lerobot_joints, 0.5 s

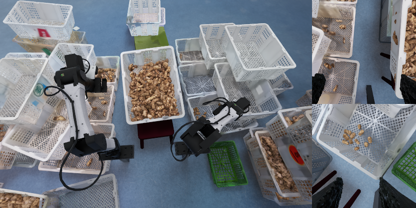R joints -57 66 43 -48 -14 0, 162 -407 398, 36 -13 -92, -78 -59 -23, 48. L joints 12 77 98 -85 6 11, 271 274 607, 44 0 -90, -1 -100 -1, 94. Camera -170 -18 1214, 47 -1 -88, -6 -100 -2
{"right_j1.pos": -57.2, "right_j2.pos": 66.5, "right_j3.pos": 42.6, "right_j4.pos": -47.9, "right_j5.pos": -13.8, "right_j6.pos": -0.3, "right_grip.pos": 51, "left_j1.pos": 12.2, "left_j2.pos": 77.2, "left_j3.pos": 98.1, "left_j4.pos": -85.1, "left_j5.pos": 5.5, "left_j6.pos": 11.1, "left_grip.pos": 100}

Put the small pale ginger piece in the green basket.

{"right_j1.pos": -15.3, "right_j2.pos": 70.1, "right_j3.pos": 66.9, "right_j4.pos": -72.6, "right_j5.pos": -6.2, "right_j6.pos": 33.8, "right_grip.pos": 52, "left_j1.pos": 12.2, "left_j2.pos": 77.2, "left_j3.pos": 98.1, "left_j4.pos": -85.1, "left_j5.pos": 5.5, "left_j6.pos": 11.1, "left_grip.pos": 100}
